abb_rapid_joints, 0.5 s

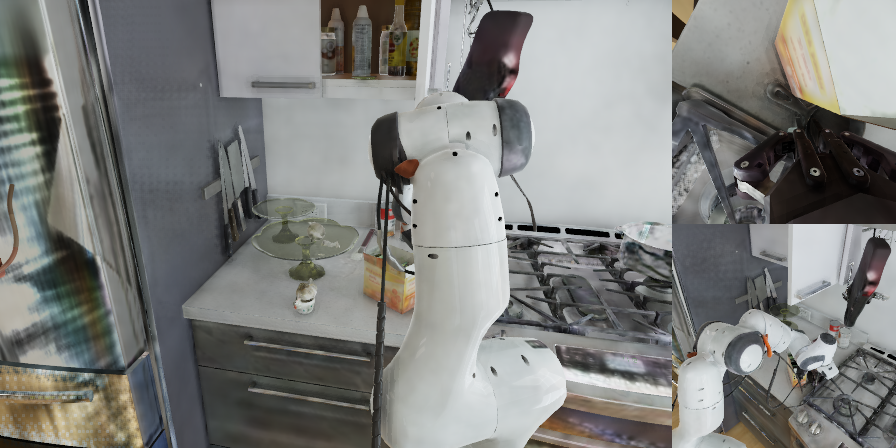R joints 7 17 -30 -122 31 140 35, 555 -204 19, 16 13 -98, 97 16 18, 15. Camera -383 252 631, 91 -19 -38, -21 -98 0
MoveAbsJ [6.5,16.8,-30.0,-122.3,30.7,140.0,34.6], vmax, fine, tool0;
g_MoveTo 15.5;

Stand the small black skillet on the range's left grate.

MoveAbsJ [6.2,16.4,-30.1,-122.1,30.3,139.5,34.6], vmax, fine, tool0;
g_MoveTo 16.2;
